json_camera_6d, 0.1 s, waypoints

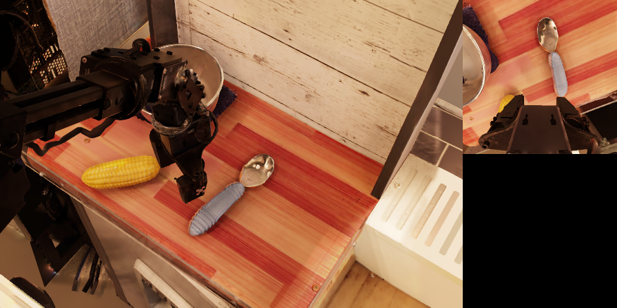R -56 21 624, 2 56 83, 51 70 -49, 47. Camera 595, 0 -54 -84
{"arm": {"position": [-0.056, 0.021, 0.624], "rotation": [0.858, -0.435, 0.273, 0.513, 0.703, -0.493], "gripper": 0.047}}

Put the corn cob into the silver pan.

{"arm": {"position": [-0.110, 0.004, 0.624], "rotation": [0.961, -0.232, 0.152, 0.277, 0.801, -0.530], "gripper": 0.048}}
